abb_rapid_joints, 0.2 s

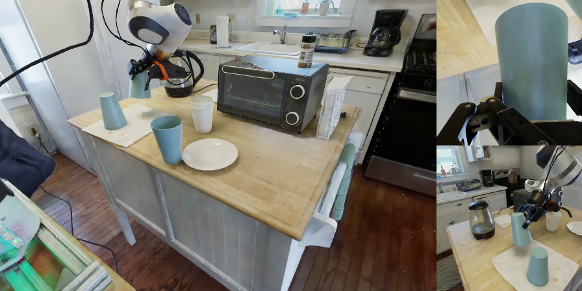R joints -26 26 32 -114 51 128 -106, 597 199 167, 1 78 -62, -96 17 20, 70. Camera 11 -564 405, 70 47 -53, 54 -84 -3
MoveAbsJ [-26.3,25.5,32.2,-113.9,50.5,127.8,-105.7], vmax, fine, tool0;
g_MoveTo 69.6;

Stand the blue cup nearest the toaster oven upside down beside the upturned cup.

MoveAbsJ [-25.9,31.1,35.1,-115.1,52.8,133.1,-124.0], vmax, fine, tool0;
g_MoveTo 30.1;
